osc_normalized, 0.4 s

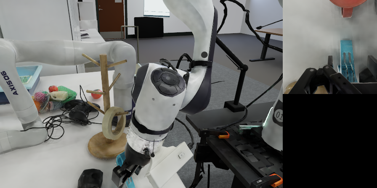R 502 -42 46, 18 -29 -94, 85 53 0, 61. Camera 590 394 503, -25 -88 -41, -96 28 0

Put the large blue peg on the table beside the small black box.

[-0.270, 0.220, 0.399, 0.005, -0.002, -0.002, -0.39]
